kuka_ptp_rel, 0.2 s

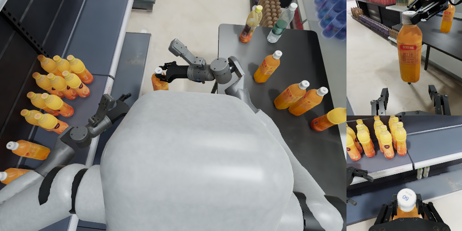R joints 34 14 -39 -89 13 37 45, 458 128 248, 21 88 -43, 97 -24 0, 31. L joints 47 54 -7 -115 -41 -11 -19, 358 228 164, 77 -59 -24, -61 -79 1, 71. Camera 17 26 894, 37 4 -93, 11 -99 0

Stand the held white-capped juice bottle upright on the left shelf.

R: PTP_REL {A1 0.02, A2 0.00, A3 -0.01, A4 0.06, A5 -0.04, A6 0.00, A7 -0.03}
R: GRIP(0.0)
L: PTP_REL {A1 -11.71, A2 1.95, A3 5.95, A4 3.66, A5 -1.14, A6 3.79, A7 -5.93}
L: GRIP(72.4)
